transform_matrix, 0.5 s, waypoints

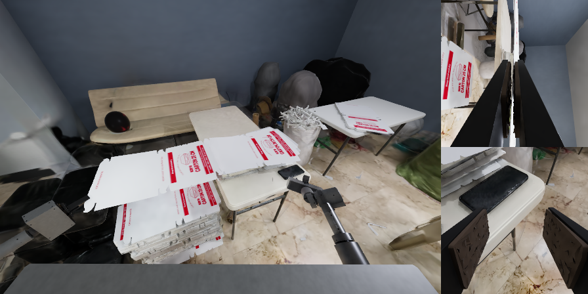R 592 -439 111, 72 -37 -58, -46 -89 0, 44. L 457 616 161, 84 -54 -7, 4 -8 100, 2. Base. Camera 80 0 781, 77 0 -63, 0 -100 0
right matrix: 0.519 -0.456 0.723 0.592 -0.265 -0.890 -0.371 -0.439 0.812 0.001 -0.583 0.111; gripper: 0.044
left matrix: 0.544 0.035 0.838 0.457 0.838 -0.079 -0.540 0.616 0.048 0.996 -0.073 0.161; gripper: 0.002
base: 0.000 0.000 0.000

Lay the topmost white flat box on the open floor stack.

left matrix: 0.526 0.044 0.849 0.422 0.849 -0.088 -0.521 0.669 0.052 0.995 -0.084 0.090; gripper: 0.000
base: 0.000 0.000 0.007
